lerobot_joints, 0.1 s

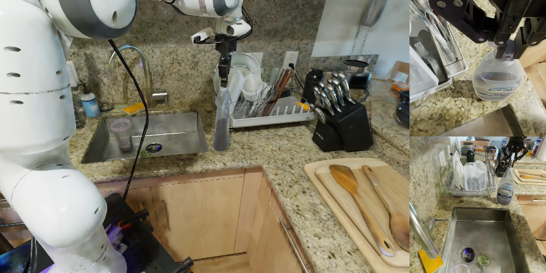R joints 8 11 3 -93 -1 104 68, 611 120 438, 0 0 -100, -85 -53 0, 18. Camera 9 -397 739, 57 59 -57, 72 -70 0
{"j1.pos": 8.2, "j2.pos": 11.4, "j3.pos": 3.2, "j4.pos": -92.6, "j5.pos": -0.7, "j6.pos": 103.7, "j7.pos": 68.3, "grip.pos": 21}

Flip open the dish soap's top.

{"j1.pos": 9.9, "j2.pos": 9.2, "j3.pos": 3.3, "j4.pos": -95.9, "j5.pos": -5.3, "j6.pos": 106.5, "j7.pos": 71.5, "grip.pos": 0}
